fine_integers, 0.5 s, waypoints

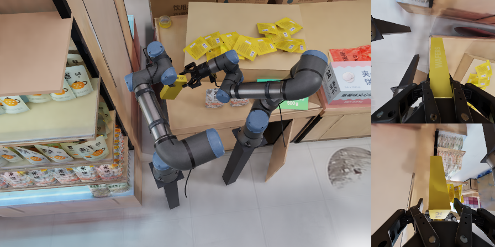R 342 30 1240, 21 85 -48, -98 20 -8, 71. L 352 82 1244, 4 -23 -97, 98 -19 8, 39. Camera -491 361 2463, 42 -18 -89, -39 -92 0
34194,3002,124019,-14093,16349,7415,7146,35202,8212,124364,22742,18497,-1714,3932

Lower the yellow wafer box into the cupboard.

34465,3920,123763,-14067,16343,7401,7196,35200,8219,124364,22740,18496,-1709,4
